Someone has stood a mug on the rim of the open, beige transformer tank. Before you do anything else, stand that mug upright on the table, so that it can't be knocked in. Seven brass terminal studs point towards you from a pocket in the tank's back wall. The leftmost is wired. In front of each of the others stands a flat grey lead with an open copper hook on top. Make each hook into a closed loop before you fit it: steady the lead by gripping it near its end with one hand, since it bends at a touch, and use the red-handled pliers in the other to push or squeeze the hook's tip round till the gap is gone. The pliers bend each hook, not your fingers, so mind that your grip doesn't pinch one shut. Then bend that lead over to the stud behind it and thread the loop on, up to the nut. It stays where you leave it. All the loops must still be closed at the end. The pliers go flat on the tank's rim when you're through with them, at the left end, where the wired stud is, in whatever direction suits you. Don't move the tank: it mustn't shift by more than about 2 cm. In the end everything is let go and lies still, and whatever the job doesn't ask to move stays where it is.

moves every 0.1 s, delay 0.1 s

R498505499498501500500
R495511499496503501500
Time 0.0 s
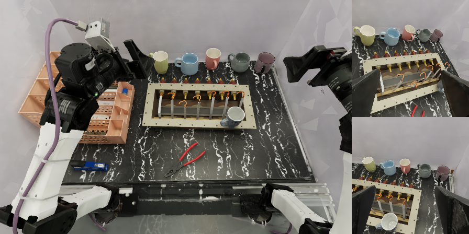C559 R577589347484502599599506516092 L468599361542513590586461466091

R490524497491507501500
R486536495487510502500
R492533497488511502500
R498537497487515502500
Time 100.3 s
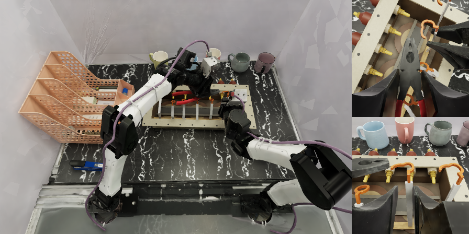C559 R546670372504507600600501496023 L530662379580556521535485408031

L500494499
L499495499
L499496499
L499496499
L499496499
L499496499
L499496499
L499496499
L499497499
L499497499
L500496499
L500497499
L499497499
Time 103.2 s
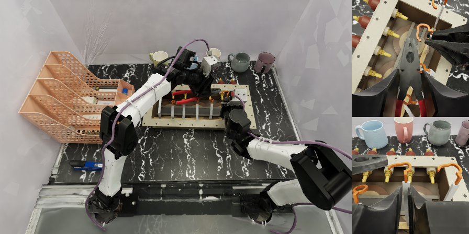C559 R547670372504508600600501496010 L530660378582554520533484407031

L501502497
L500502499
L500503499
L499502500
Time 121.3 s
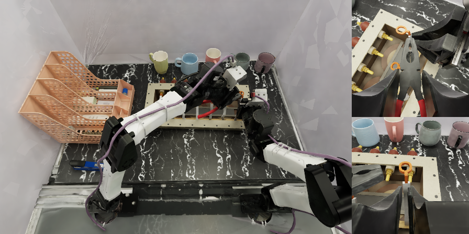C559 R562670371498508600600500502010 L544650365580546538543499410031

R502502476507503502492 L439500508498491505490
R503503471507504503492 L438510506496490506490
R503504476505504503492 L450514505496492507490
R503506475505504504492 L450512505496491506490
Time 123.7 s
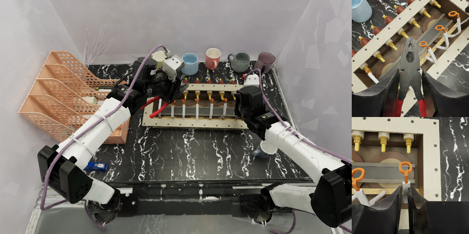C559 R560672366508556582600493495016 L497645368566548558567498425031

R506512491494505502514 L502503501
R508510492495506500500 L503502501
R509508494496506500500 L503502501
R509506496497506499500 L503502501
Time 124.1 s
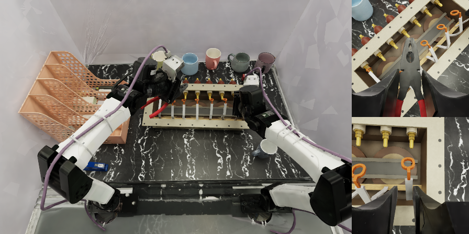C559 R560674364507560580600495495024 L497645368566548558567498426031

R508504498499505499500 L502501501
R507501498503504499500 L497500503500497499490
R506499498506502500500 L492499504501495499490
R504498495513500501500 L481500508501488499490
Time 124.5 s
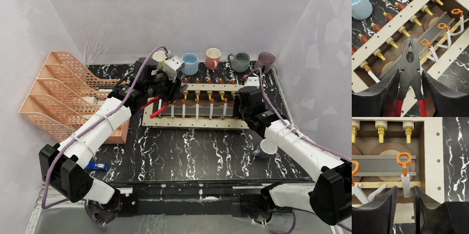C559 R561675364510560580600495492024 L496647369564550558568498427031

R503498491519498502500 L471500511501482498490
R502495489525496503500 L460495515503475497490
R499489492530495504500 L453488517505472496490
R497485495532494503500 L451480518508470496490
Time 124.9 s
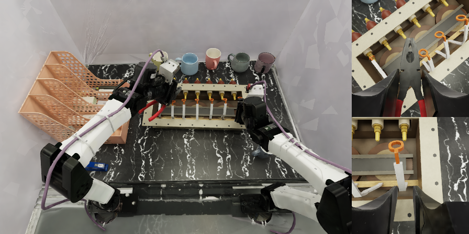C559 R563677359507545589600501492024 L486654372550554568581497442031

R496484496532494503500 L452477518509470495490
R495483498527494502500 L452479519509469495490
R495481499523495501500 L452485518508469495490
R494481501517496500500 L455497517507470496490
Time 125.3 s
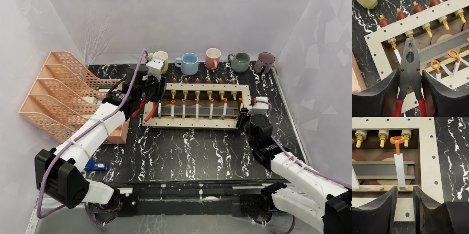C559 R564677357504528596600504495024 L475654376533552579593498462031

R494484501513496500500 L459506517507472497490
R495489499508497499500 L469503513508478497490
R496496497505497498500 L477508512508482497490
R497499496503497498500 L482513514509484496490
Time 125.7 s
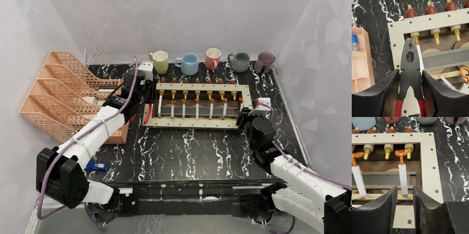C559 R563674359503520598600506496024 L466661378516553584598499482031

R496500496503497498500 L486513513508487496490
R497500496503498498500 L490518512507490497490
R497500498502498499500 L494517512506492497490
L496514511507494498490
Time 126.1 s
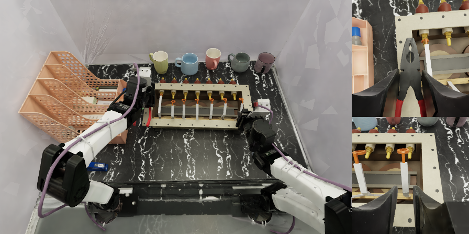C559 R562674358501518598600504499024 L464670379510551586599499489031

L497512509506495498490
L499508509506496498490
L500504508506496498490
L500502508506496498490
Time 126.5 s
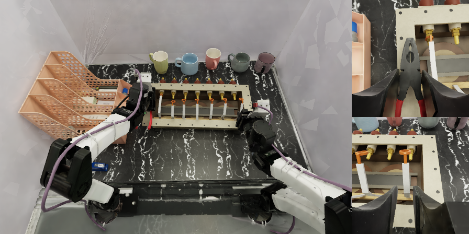C559 R562673358501517599600504499024 L463677380508550586600499491031

L499501507506496498490
L498500506505496498490
L499500506505497498490
L499501505504497498490
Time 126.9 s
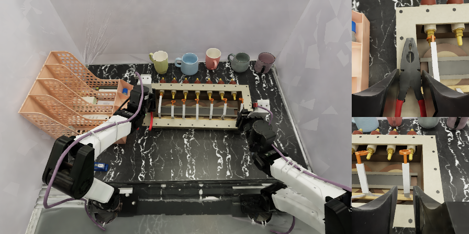C559 R562673358501517599600504499024 L463679381508549587600498492031

L500502505504497499490
L499501504503497499490
L499498504503497499490
L500495504504498499490
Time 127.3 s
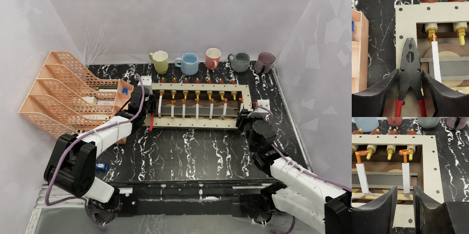C559 R562673358501517599600504499024 L463681381507549587600498492031

L500494504504498499490
L499494504504498499490
L499495503503498499490
L499496503503498499490
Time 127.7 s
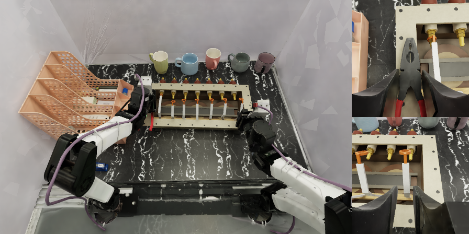C559 R562673358501517599600504499024 L463681382507548588600498493031

L499497502
L500498501
hold
hold
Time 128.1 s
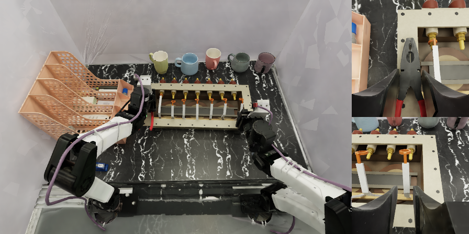C559 R562673358501517599600504499024 L463680382506546589600497494031

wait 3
L500502499
L499504499501500501490
L499506499502499501490
L499507499503499501490
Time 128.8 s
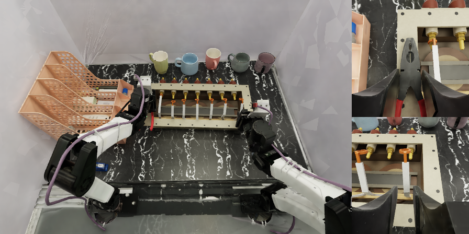C559 R562674358501517598600504499024 L463681381506545589600498495031

L499505500503499501490
L499504502504499501490
L499501503503500501490
L500500503
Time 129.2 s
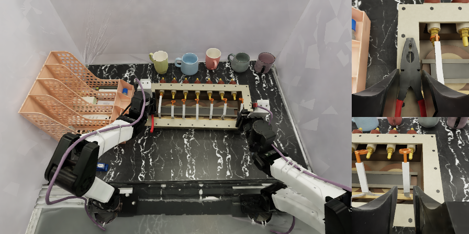C559 R562674358501517598600504499024 L462683381505544590600498496031

L500499503
L500499502
hold
hold
